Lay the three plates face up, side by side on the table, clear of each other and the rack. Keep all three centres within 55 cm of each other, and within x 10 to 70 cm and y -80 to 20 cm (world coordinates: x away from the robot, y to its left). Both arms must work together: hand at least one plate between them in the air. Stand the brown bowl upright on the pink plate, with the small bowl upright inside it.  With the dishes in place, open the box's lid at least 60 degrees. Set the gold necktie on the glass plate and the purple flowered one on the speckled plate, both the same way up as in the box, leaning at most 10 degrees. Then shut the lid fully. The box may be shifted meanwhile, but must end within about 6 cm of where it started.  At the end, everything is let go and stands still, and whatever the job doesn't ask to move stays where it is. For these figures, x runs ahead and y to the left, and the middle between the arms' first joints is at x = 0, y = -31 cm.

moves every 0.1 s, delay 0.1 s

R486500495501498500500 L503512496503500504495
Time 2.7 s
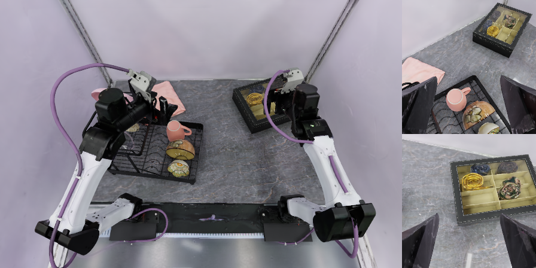C561 R563669382484538591597491520085 L469647361560516579580499440084

R472499489502496500500 L507523492506499509495
R460499485503495500500 L510532488509499513500
R456494482505495501494 L510526488514498514494
R459489482507497501494 L506520493518496514494
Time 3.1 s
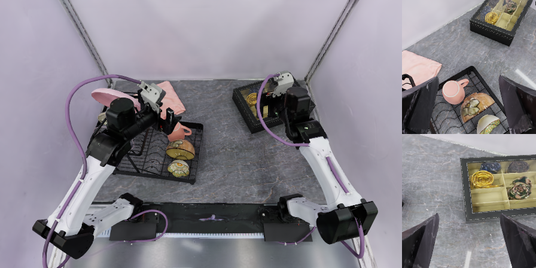C561 R552671377477540589595490529083 L473660356560523576577507437079

R463487484508498502495 L504518496519495514495
R462487486508498502500 L504518497519494514494
R463487487508499503500 L504518497519494513494
R462486487508499503500 L504517497519494513495
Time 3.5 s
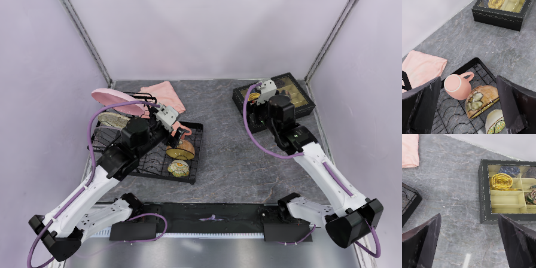C561 R538671371471537588592487536079 L477672351558523578574526438070

R462486487508499504494 L503517497519494512494
R462487488508499504494 L503515497519494512494
R462490490507500504495 L504515497519494511500
R460492490507500503500 L505515496519494511494
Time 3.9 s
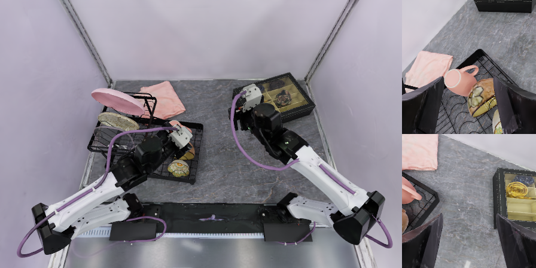C561 R525669364464532588590486542073 L479683348554523581568546442065

R459494490506499503500 L505515496518493511494
R459491490507499503500 L506516496518493510495
R460488490507499504494 L506516496517493510494
R459486490507499505494 L506519495517493510494
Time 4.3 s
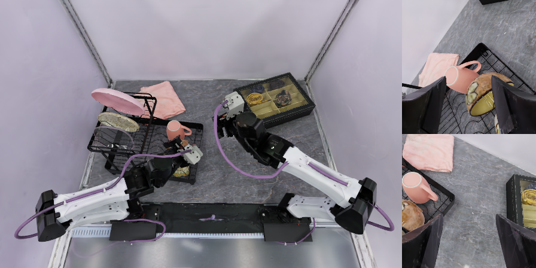C561 R511671359459530586587483547071 L482693344551519584560562450058

R458483489507499506495 L506518494517494510500
R457479489508498506500 L506516493517494509494
R456476489508498507500 L506515493516494508494
R456476489508498507500 L507513492516494506500
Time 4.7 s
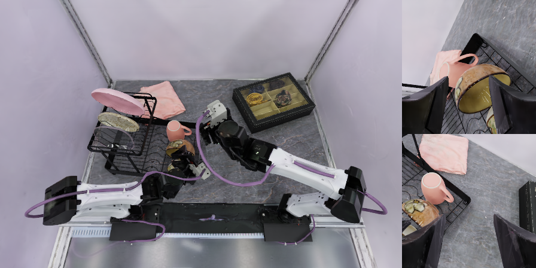C561 R497672353454528584583481552067 L485706341547519587546578458050

R456477489508497507494 L504503496512495502500
R456478488507497506494 L501492499509495497500
R456478487507497505495 L499481503506496492500
R455477487507497505500 L499482502504497492500
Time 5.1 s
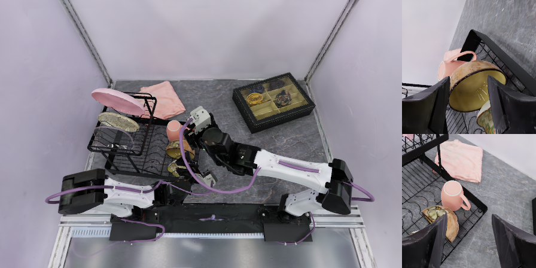C561 R484671348449524583581480556061 L486709340544514589542584466049

R455478486507496505500 L499488501503498495500
R455480486507496505500 L499491501502498496500
R455481486507496505494 L499493500502499497500
R455481485507496505494 L500496500
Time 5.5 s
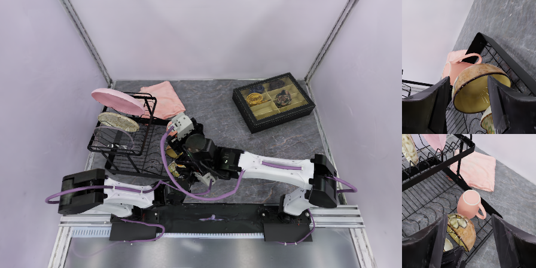C561 R470670343443521580577478560059 L486707340542510590546583469049

R455480485507496505495 L501498499
R455480484506496505500
R455480484506496505500
R457481485506496505500 L500502500
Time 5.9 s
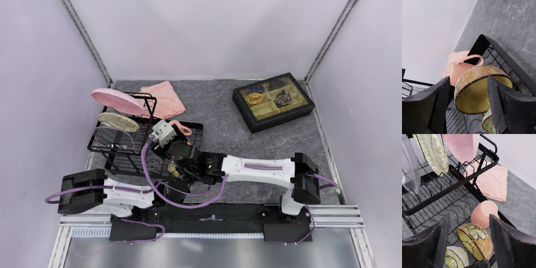C561 R456669338438517577573476564054 L486705340543509590547583470049

R469483489505497504500 L500502500
R474484491504497504494 L500502500
R478483492504498504494
R477482491504498504495
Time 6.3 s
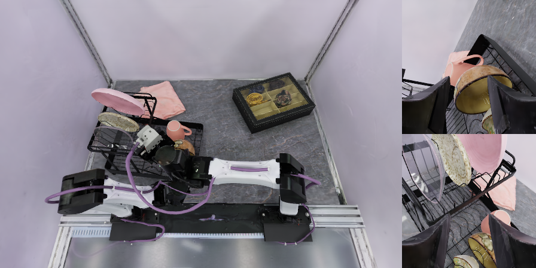C561 R447668335436515575571474566049 L486706340543509590547583470049

R478485490504498504500
R482488490503498503500
R485488493503498503500
R487486494502499504500
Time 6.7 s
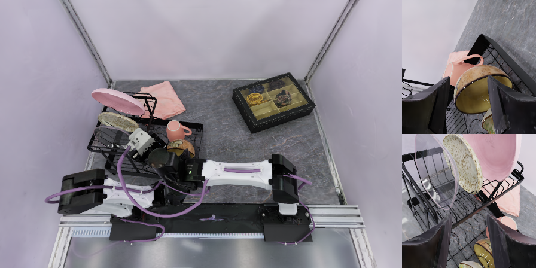C561 R442668332434513574569473567048 L486706340543509590547583470049

R487486494502499504500
R487487493502499504500
R487489493502498503500
R490489494502499503500
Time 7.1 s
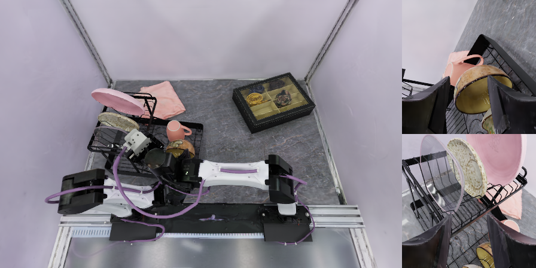C561 R440668332433512573568473568048 L486706340543509590547583470049

R493488495502499503500
R494488495502499503500
R495488495501499504500
R495488496501499504500
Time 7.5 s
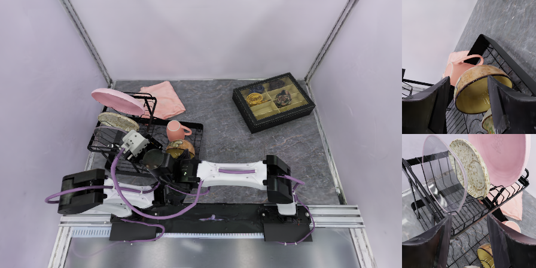C561 R439668332433512573568472568048 L486706340543509590547583470049

R495488496501499504500
R496489496501499504500
R497493497
R498497499
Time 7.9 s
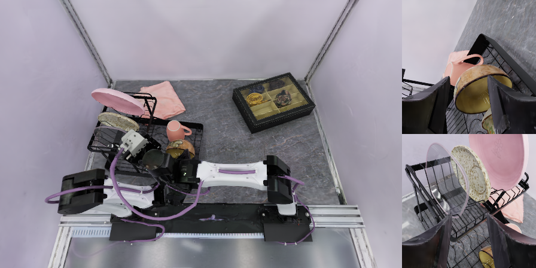C561 R438665330432509572568474568048 L486706340542509590547583470049

hold
hold
hold
hold
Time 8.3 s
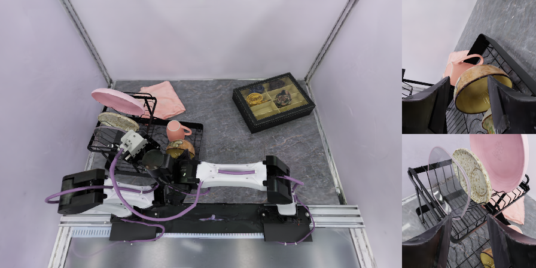C561 R437664330432509572569474568048 L486706340542509590547583470049

hold
R491504511501501500489
R481507522501502501489
R480508523501502501492
R480510525501502500493
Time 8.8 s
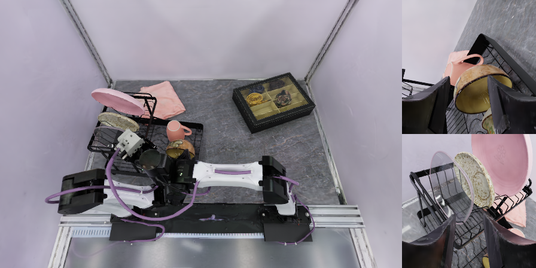C561 R432665332432507573569475567037 L486706340542509590547583470049

R484507527501502499494
R487498521501501501494
R492498516
R499502509500499498483
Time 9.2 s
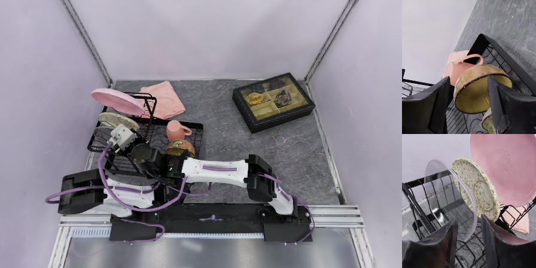C561 R427667338433506574571475566030 L486706340542509590547583470049

R500503505500499498484
R501503505500499498489
R502504505
R501504504
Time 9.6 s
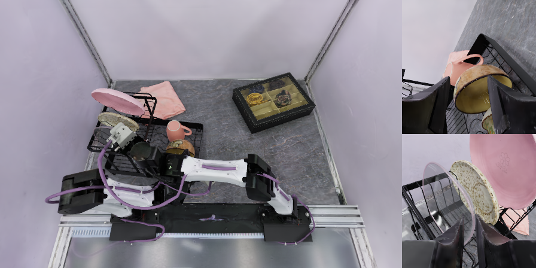C561 R427666339433505574571475566015 L486706340542509590547583470049

R501504504
R501504503
R501504502499500498485
R502504501499500498485
R501503500499500498492
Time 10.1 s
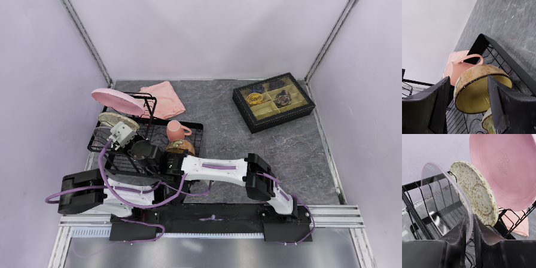C561 R428667341433506574570473566005 L486706340542509590547583470049

R500502498
R500502497
R500502498
R500498499499500501496
R500494499499500502496
R501481499499501506496
R501471499499501508496
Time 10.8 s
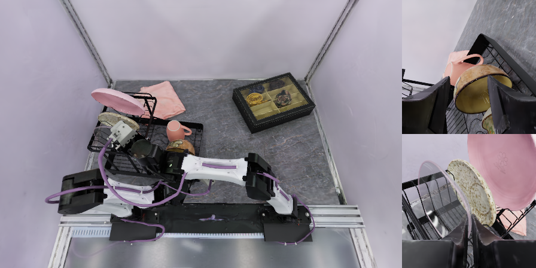C561 R428667341433507574570472566005 L486706340542509590547583470049

R501468500500502510496
R501461499500502513496
R501456499501502516497
R501452498501502518497
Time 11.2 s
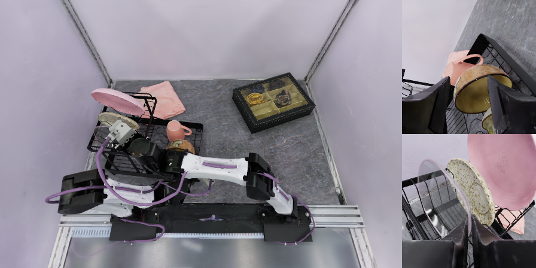C561 R428666341434508575570472565004 L486706340542509590547583470049

R500452496501501518497
R499454495501500517497
R498454494501500517497
R498456494502500517498
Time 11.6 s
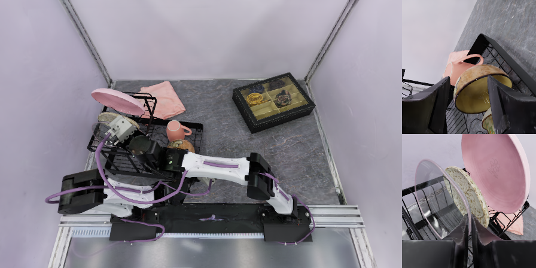C561 R428660342435505576573476564004 L486706340542509590547583470049

R498459494502500516498
R499463494502500514498
R499464494502500514498
R499466494502500513498
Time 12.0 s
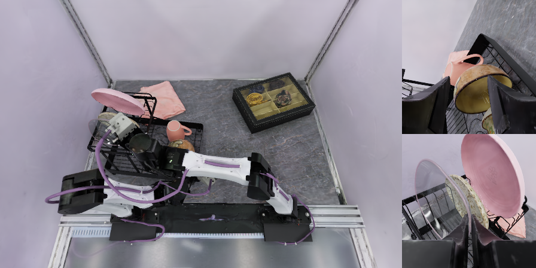C561 R428657342435503576574479564004 L486706340542509590547583470049

R499469494502500512498
R499471495502500512498
R499471495502500511498
R499471495503500511498
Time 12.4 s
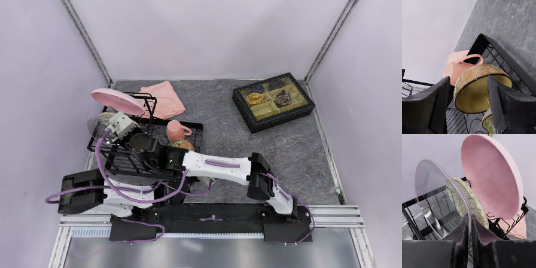C561 R428656342435502576574479564004 L486706340542509590547583470049

R499473495503500511498
R500478497502501510498
R501484500502501507498
R502488502501501505498
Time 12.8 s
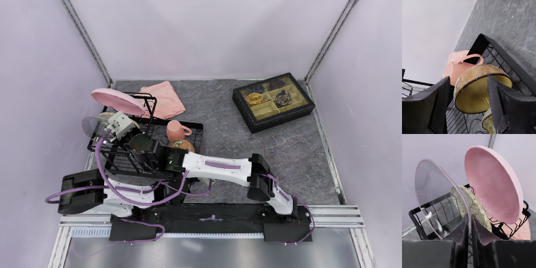C561 R427651339434497575574484565004 L486706340542509590547583470049

R502492503501501503498
R502495503
R503498503
R502500502
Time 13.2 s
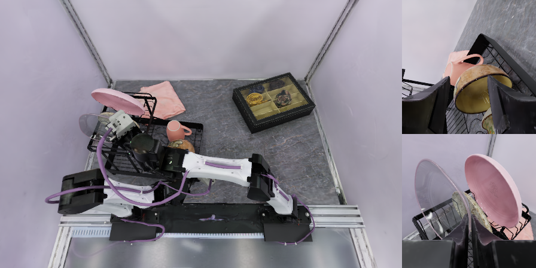C561 R427649340434494575575486565004 L486706340542509590547583470049

R502501502
R502501502
R501501502
R501502501
hold
R512491497500500502498
R523482495500501504498
R524481495500501504498
R536475494500501506498
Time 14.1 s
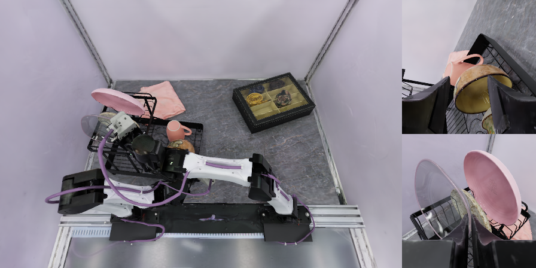C561 R429651339434496575575484564004 L486706340542509590547583470049

R546471493500501507498
R554477492500501505498
R543478494500501505498
R540482501496501504498
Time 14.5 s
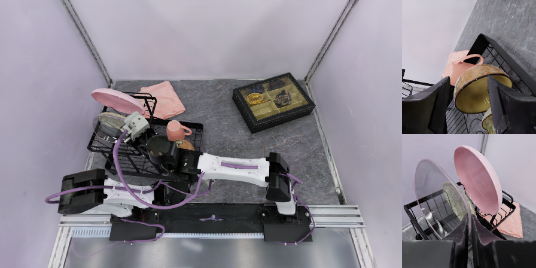C561 R442647337435495576575485564004 L486706340542509590547583470049

R539492507492502500498
R545505511488502494498
R537510510489502493498
R537514512488501492498 L499496500502498502500
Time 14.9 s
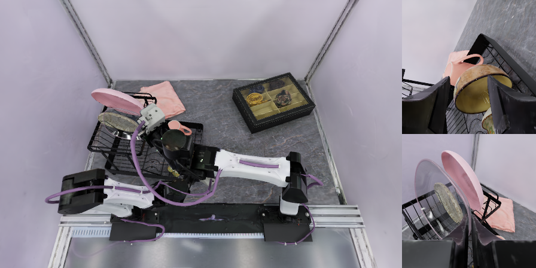C561 R453642341438499579578489561004 L486706340542509590547583470049

R535520512486500490498 L499492500505496505500
R538528515483500487498 L499488499508494507500
R531525510486499489498 L500487499507494505500
R532522513485500490498 L499482500509493503500
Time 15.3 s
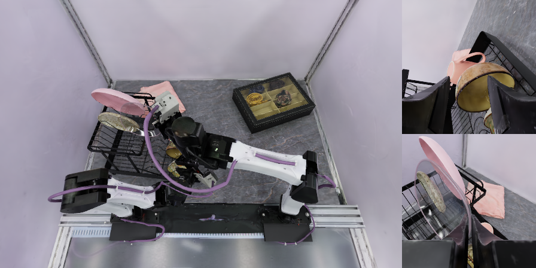C561 R463646348441513580579488560004 L486707339540509591539588473049

R532517513485500492498 L498478502510492501500
R535516517484500492498 L499476502511492501500
R529511512487500494498 L500479501509494500500
R531512514486501494498 L498472503509493499500
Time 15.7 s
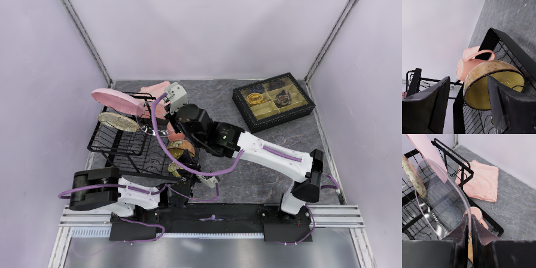C561 R471652355445528579579488560004 L485704340536505593534592483049

R530513514486500494498 L497467505510492499500
R531515516485500493498 L496465506510492500500
R525515513487500494498 L497469506509493499500
R522518512487501494498 L497467506508493498500
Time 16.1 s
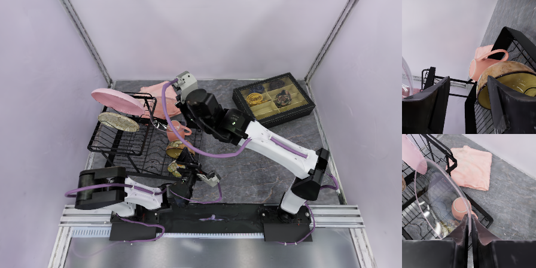C561 R481653362449538577580490559004 L484699341532498595531595492049

R515521508487500494498 L497468507506493498500
R511523508487499493498 L497469507505493498500
R508524508488499494498 L497472507505494498500
R508525508489500494498 L497475506504495497500
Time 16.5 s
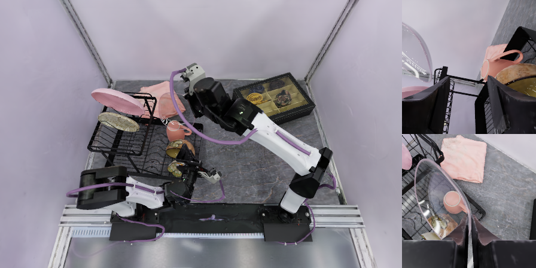C561 R485655366451546574580491559004 L483693342528494596528596498049

R507523505490500494498 L497476505504495496500
R505519503491500495498 L498477505503496496500
R504516503492500496498 L498478504503496495500
R505516504493501497498 L498479505503496496500
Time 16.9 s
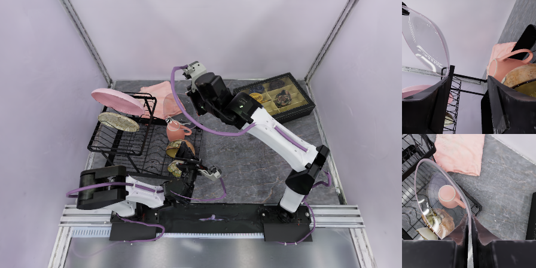C561 R487658368453551572580491559004 L482690343525492596526596501049

R506517505493501496498 L498479504503496495500
R504516503493501497498 L499481504502497495500
R501515502494500497498 L499484503501498495500
R500514500495500498498 L499486503501498495500
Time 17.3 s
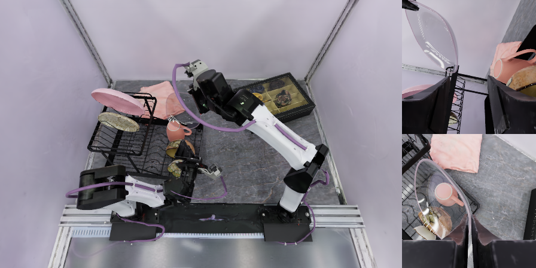C561 R489659370454554571580491559004 L482688343524491597526596503049

R499512499495500498498 L499487503501498495500
R499512499496500498498 L500488503501498496500
R499511499496500498498 L501489502501498496500
R499511499496500499498 L501490502501499496500
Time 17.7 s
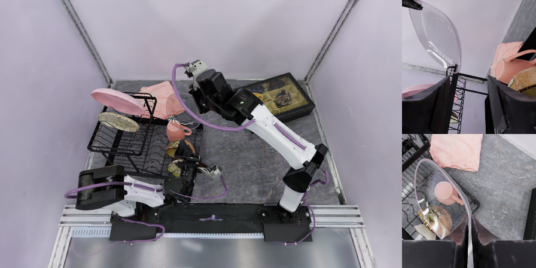C561 R489660369454555570580491559004 L482687344523490597528596503049

R500509499497501499498 L500493501500499497500
R500505500 L499496500
L499498500
hold
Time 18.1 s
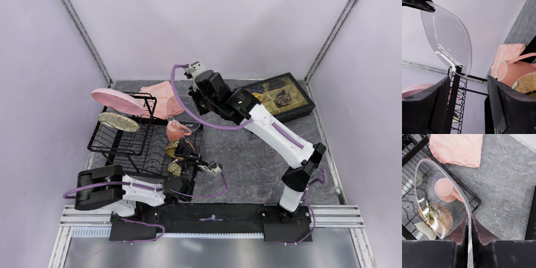C561 R489662369455557568580493559004 L482684344522488597531595504049

L501503500
L501503500
L501503500
L501502500
L501502500
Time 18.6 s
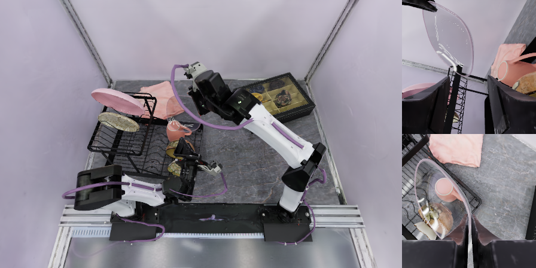C561 R489662369455557568580493559004 L482685344522489597531595504049

hold
hold
hold
hold
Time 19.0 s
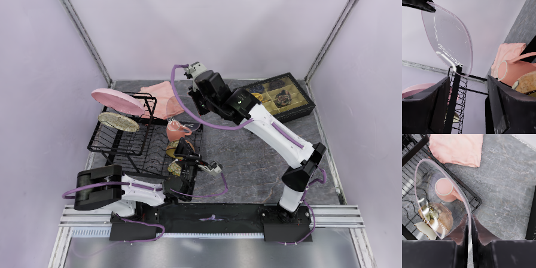C561 R489662369455557568580493559004 L482685344522489597530595504049

L502501511498499500491
L503501520497497501491
L505501526496497501493
L507501521497499501500
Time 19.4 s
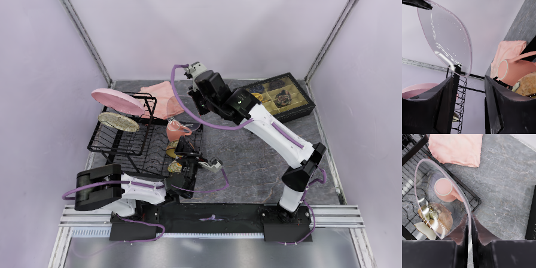C561 R489662369455557569581492559004 L481685348516491598530595504041

L510503517497502501493
L509503513498503502493
L509503513498502502495
L508502511498502502500
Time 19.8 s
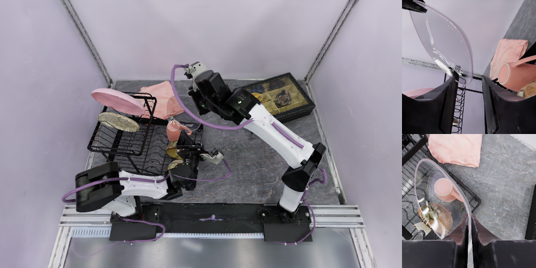C561 R489662369455557569581492559004 L481685353515494599530595502034

L509502511
L507502509
L507501509
L507501508
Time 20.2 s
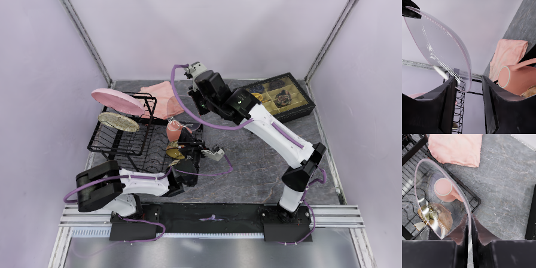C561 R489662369455557569581492559004 L482686356515495599529596500034

L506500506500502500487
L506499504500502499487
L505499502500502500490
L505499501
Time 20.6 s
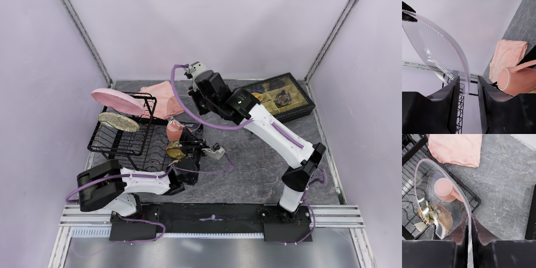C561 R489662369455557569581492559004 L483686357515496599528596500022

L504499501
L504499501
L503499501501502499479
L502499501501501499479
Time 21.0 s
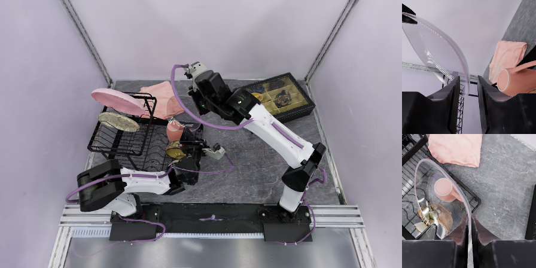C561 R489662369455557569581492559004 L483686357516496599528596499014

L501499501501501499487
hold
hold
hold
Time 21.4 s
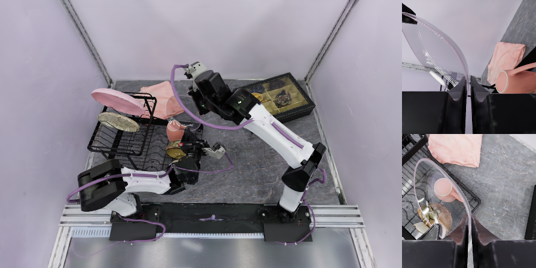C561 R489662369455557569580492559004 L483686358516495599531595500003

hold
hold
hold
hold
